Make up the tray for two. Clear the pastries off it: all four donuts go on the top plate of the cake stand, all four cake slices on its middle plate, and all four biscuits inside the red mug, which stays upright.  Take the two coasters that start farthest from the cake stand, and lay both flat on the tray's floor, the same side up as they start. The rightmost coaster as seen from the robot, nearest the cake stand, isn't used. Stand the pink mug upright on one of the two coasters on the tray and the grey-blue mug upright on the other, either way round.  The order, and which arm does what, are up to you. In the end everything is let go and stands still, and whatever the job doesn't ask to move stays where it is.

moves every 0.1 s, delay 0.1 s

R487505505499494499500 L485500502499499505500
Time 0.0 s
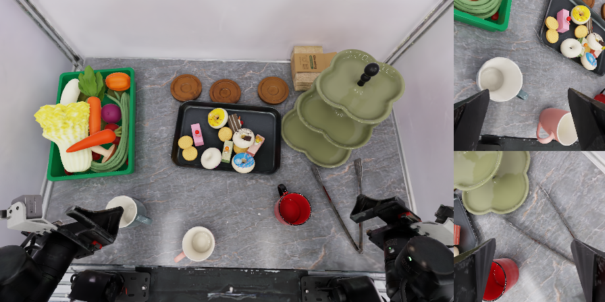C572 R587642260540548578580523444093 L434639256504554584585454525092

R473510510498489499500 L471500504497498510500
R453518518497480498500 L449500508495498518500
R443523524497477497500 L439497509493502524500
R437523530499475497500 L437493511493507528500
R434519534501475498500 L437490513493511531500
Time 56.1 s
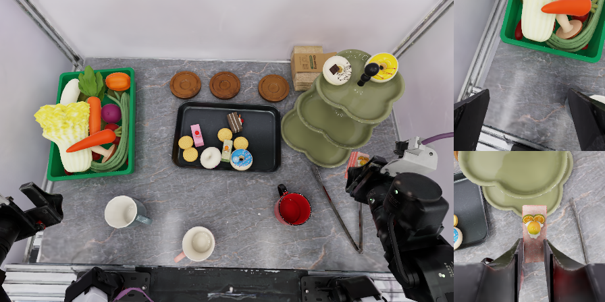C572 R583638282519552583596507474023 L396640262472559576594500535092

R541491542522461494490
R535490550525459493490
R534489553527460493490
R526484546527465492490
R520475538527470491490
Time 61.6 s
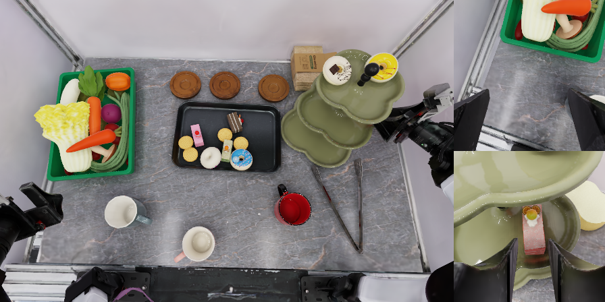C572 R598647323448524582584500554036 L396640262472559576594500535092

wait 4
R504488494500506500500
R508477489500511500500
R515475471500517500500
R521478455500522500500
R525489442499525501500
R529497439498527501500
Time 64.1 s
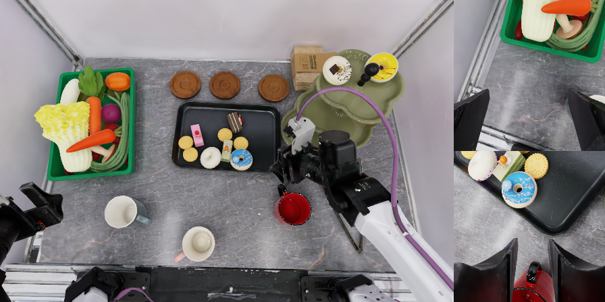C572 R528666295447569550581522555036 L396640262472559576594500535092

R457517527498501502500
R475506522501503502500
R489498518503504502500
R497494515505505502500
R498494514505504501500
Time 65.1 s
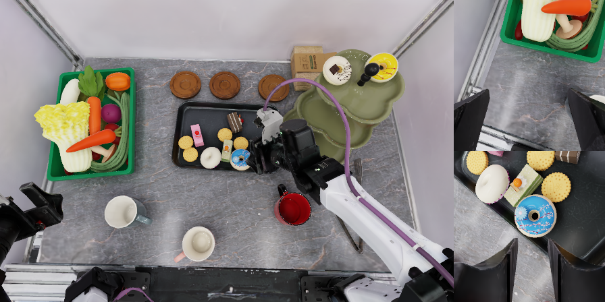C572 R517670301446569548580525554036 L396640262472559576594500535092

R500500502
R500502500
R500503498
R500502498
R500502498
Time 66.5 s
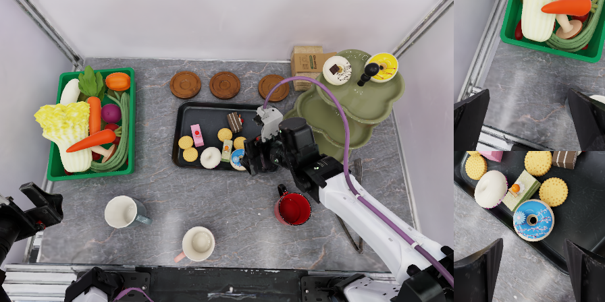C572 R517670302447569549581524554076 L396640262472559576594500535092

R501501498500500500513
R501501498
hold
R501501498
hold
R497506500
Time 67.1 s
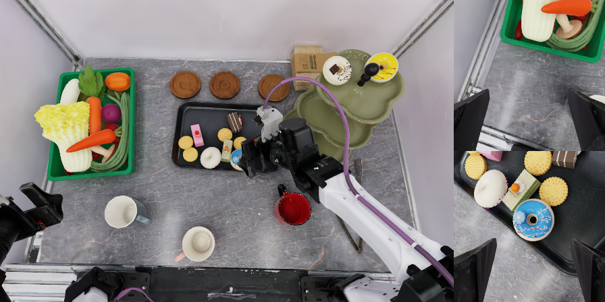C572 R517671302447569549581524554091 L396640262472559576594500535092

R494511503
R490515505
R489520507
R490524508
R491524508
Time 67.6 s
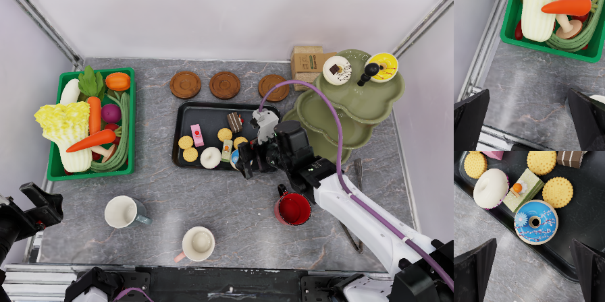C572 R515675302446569548580524555091 L396640262472559576594500535092

R491521508
R490520509
R490519509
R491519508
R492518508
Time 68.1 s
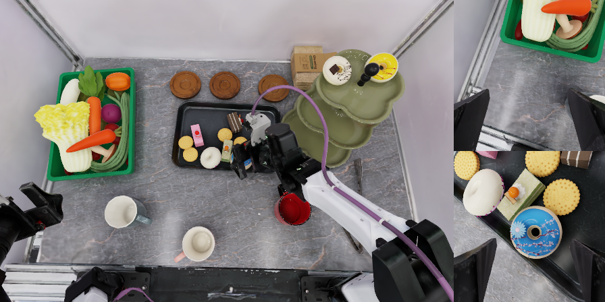C572 R511682303446569548580524555091 L396640262472559576594500535092

R493516507
R495512506
R497508505
R498506504
R499505503
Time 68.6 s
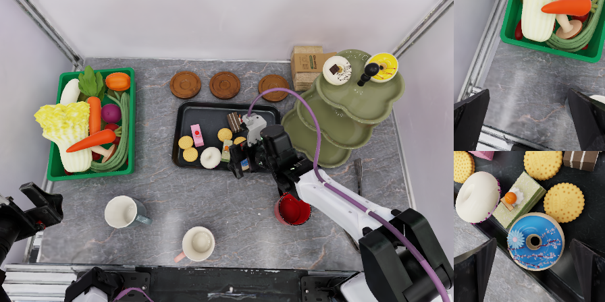C572 R510685304446569549580524555091 L396640262472559576594500535092

R499506503
R499506502
R500506502
R500503501
hold
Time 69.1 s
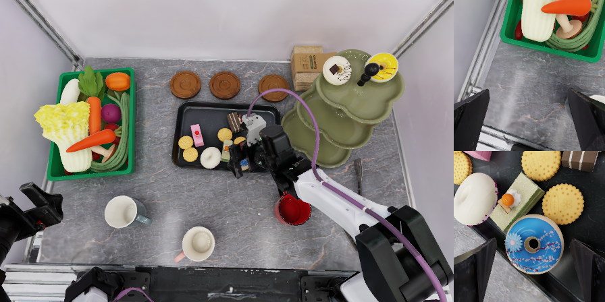C572 R510686305446569549581524554091 L396640262472559576594500535092

hold
hold
R500499500500499500466
R500500500500499500466
R500499500500499500475
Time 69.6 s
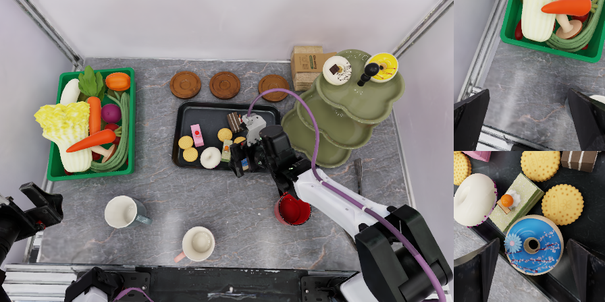C572 R510686305447569549581524554066 L396640262472559576594500535092

R500500500500499500492
R500500500500499500491
R500500501500499500491
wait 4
R506486500
R513473500
R523455497
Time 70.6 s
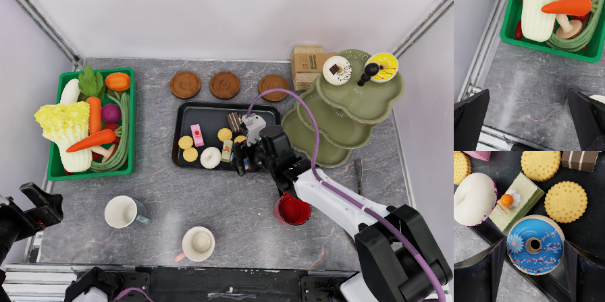C572 R510686305446569548580524555066 L396640262472559576594500535092

R533439495501501500490
R539423489503503499490
R542418482505504499490
R545422472504505497490
R549429465502506496490
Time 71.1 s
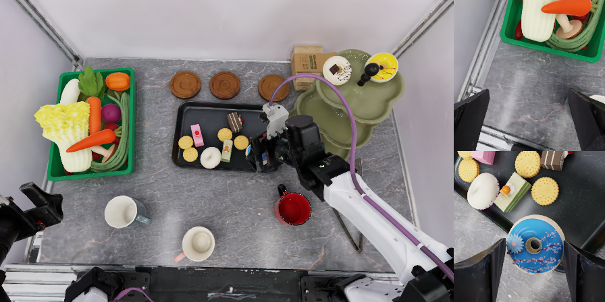C572 R524663302449568553583521552066 L396640262472559576594500535092

R552435463500507495490
R553436463500507494490
R555438463500508493490
R556439462500508493490
R559442469500509492490
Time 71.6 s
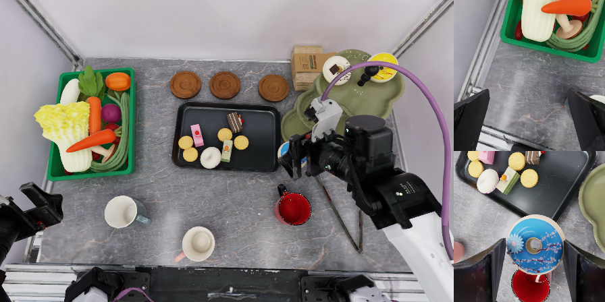C572 R542637293457566561588515545066 L396640262472559576594500535092

R562445476500510492490
R564452493500511491490
R564460506500511491490
R560473524499510492490
R556484537499510492490
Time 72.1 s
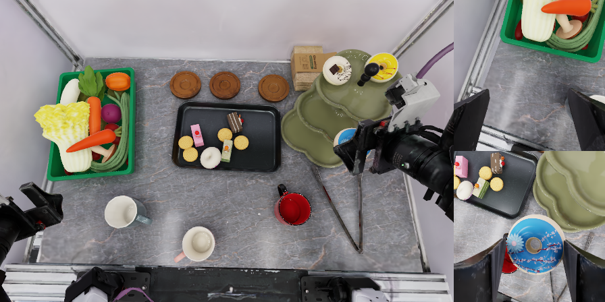C572 R567615295475565572596504529066 L396640262472559576594500535092

R551492546500509493490
R547493551502509493490
R540490544503509493490
R535488538504508494490
R523488521504506495490
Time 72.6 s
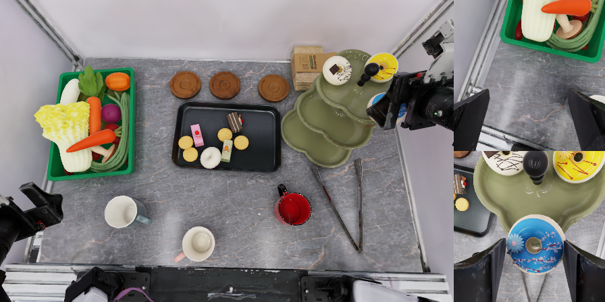C572 R584615315487567573598498519066 L396640262472559576594500535092

R514489508504504496490
R508490500503503497490
R506490498503502498490
R505490499503502498490
R505490499503502498490
